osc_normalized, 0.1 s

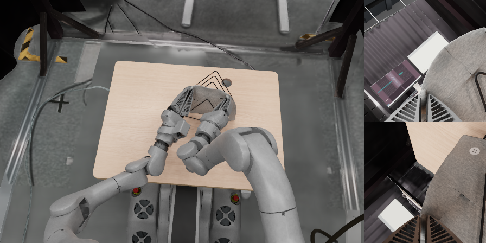R 669 -139 197, 87 -39 -31, 10 74 -66, 8. L 701 18 197, 93 -35 12, -18 -70 -69, 8. Camera 10 12 1300, 45 2 -89, 7 -100 2

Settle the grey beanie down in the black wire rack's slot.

[-0.012, 0.003, 0.005, -0.008, -0.015, 0.000, 1.00, -0.010, 0.007, 0.009, -0.004, -0.026, 0.003, 1.00]
